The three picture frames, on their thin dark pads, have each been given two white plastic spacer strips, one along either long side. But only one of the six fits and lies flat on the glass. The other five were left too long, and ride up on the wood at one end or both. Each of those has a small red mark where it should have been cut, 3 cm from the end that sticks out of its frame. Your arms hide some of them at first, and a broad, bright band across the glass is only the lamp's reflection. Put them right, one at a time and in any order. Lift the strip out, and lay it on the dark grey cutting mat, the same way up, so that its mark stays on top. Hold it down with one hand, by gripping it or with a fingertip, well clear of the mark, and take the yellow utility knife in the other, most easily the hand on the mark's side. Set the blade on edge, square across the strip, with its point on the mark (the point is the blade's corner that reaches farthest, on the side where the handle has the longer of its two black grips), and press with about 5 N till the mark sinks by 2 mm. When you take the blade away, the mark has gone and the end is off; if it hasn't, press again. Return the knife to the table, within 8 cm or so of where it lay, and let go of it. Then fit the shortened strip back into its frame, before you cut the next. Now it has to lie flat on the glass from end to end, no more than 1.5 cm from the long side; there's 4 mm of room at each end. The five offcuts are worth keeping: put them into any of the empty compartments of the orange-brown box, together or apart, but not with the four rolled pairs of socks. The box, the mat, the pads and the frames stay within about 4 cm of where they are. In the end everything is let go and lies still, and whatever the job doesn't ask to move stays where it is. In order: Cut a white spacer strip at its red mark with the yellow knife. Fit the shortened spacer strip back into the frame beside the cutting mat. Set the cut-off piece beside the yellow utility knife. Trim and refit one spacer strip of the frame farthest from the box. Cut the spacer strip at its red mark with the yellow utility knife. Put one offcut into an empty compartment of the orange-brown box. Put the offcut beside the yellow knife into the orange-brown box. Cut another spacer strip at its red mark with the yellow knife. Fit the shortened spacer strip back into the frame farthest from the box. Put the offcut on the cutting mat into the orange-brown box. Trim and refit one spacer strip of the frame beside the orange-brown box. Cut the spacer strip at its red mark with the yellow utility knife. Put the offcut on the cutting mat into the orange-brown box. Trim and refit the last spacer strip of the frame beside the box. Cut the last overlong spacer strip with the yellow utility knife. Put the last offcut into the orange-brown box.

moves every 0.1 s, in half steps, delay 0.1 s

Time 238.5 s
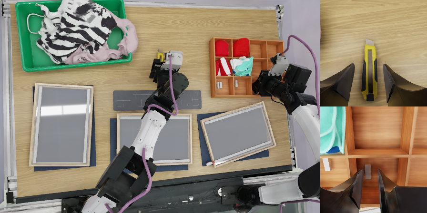C579 R640710290498587550600500504024 L538705309504543590600499496047

R502492506 L498502498
R500492506 L496502498
R500494504 L496502498
L496502500
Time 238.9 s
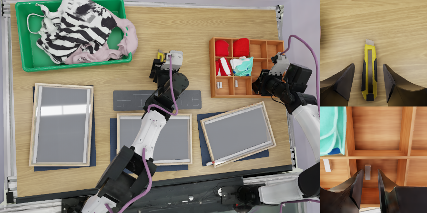C579 R640710291498586551600500504024 L538705309504543590600499496047

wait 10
R500494498
R500488498
R500470496
R501454492
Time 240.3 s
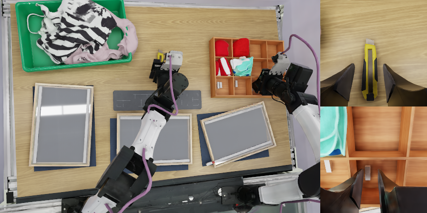C579 R640709291498586551600500504024 L538705309504543590600500496047

R499432486
R497412480498498500500
R494404466498486500500
R493404451498476502500
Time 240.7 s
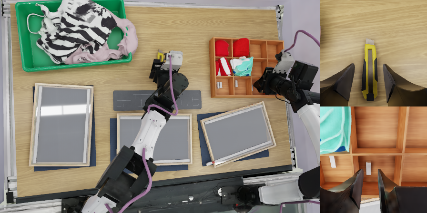C579 R640702291498587550600500504024 L538705309504543590600500496047

R487430427494456504500
R484454411488440505500
R477480394483422507500
R470500380480406507500
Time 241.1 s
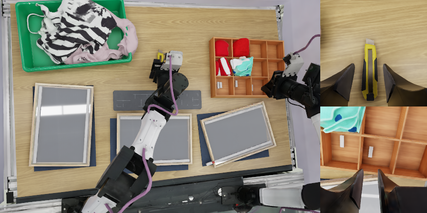C579 R640692284489587548598501521024 L538705309504543590600500496047

R465510367478396506500
R460516359476390506500
R458516355476388506500
R458516353476386506500
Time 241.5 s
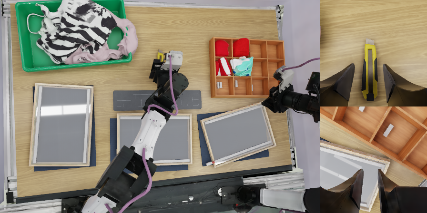C579 R638693270471591530579505561024 L538705309504543590600500496047

R460514349476386504500
R462512347476386502500
R462510347476386500500
R466508345476388496500
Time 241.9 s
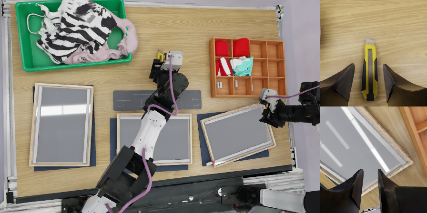C579 R635696254463593505541511591024 L538705309504543590600500496047

R466512347478394495500
R472514346478404493500
R479520362480422493500
R486524379482438493500
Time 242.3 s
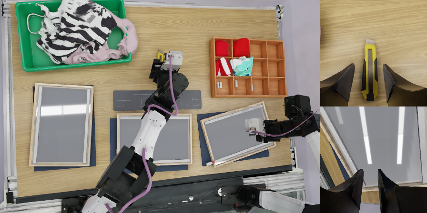C579 R630698236469594484496516599024 L538705309504543590600500496047

R490528405484458495500
R493528423484472497500
R496524448488484499500
R497520462490488499500
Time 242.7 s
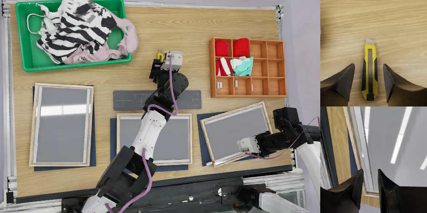C579 R628702226476594475477520595024 L538705309504543590600500496047

R496512468492492499500
R496508470492492499500
R494504468490494499500
R494504466490494501500
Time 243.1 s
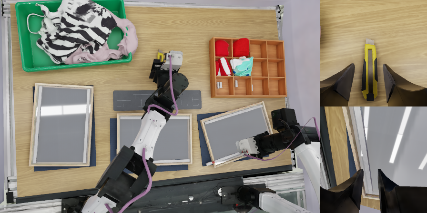C579 R629703226477594475476519595024 L538705309504543590600500496047

R494502464488494501500
R494502464488494501500
R494500468490494501500
R496498474490496499500
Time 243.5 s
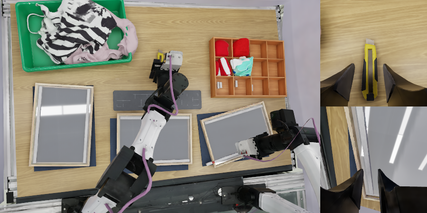C579 R628704224477594474475520595024 L538705309504543590600500496047

R497498480492498499500
R501498488
R501500492
hold
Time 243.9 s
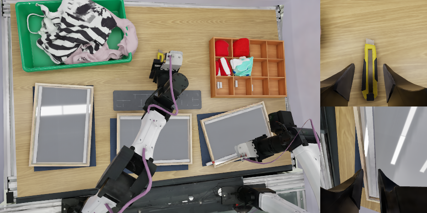C579 R628704221477593471473523594024 L538705309504543590600500496047

hold
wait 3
R502508502 L500508498
R500516502 L498516498500504500500
R502522502 L498522498
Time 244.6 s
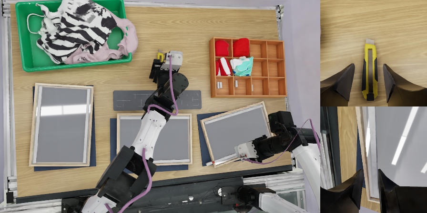C579 R628704221477592470473524593024 L538705308504543590600500496047

R501526508504500500500 L500522500
R501526512 L508518505
R503528516 L508522505
R503526516 L508526505
